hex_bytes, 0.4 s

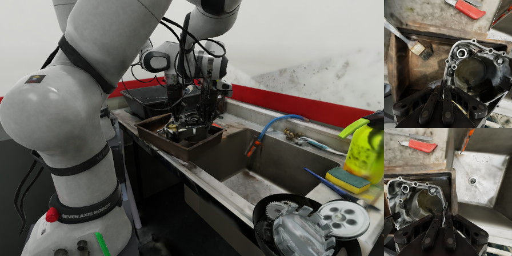R 65 377 891, -6 100 4, 72 7 -69, 7. L -77 385 987, 3 100 -3, 82 -4 -57, 6. Camera 503, 0 40 92, 100 0 0

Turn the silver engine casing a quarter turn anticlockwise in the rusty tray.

8268018167FE7F4792FFF7E38088207FE8097A3FFD
